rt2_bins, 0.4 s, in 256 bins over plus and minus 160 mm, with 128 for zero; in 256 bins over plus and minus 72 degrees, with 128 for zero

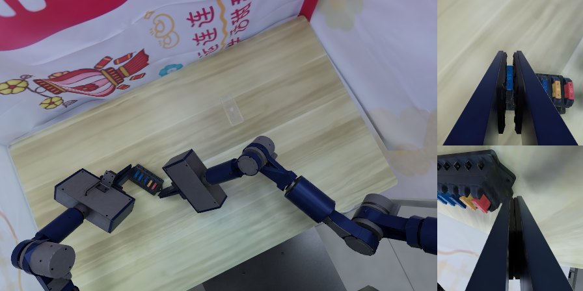R 429 182 42, 11 72 -68, -91 -20 -36, 0. L 518 237 80, 34 -55 -76, -81 -59 6, 4. Camera 372 51 868, 14 -8 -99, -43 -90 1

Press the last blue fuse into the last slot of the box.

0 131 132 108 128 128 128 255 130 131 118 131 124 123 255
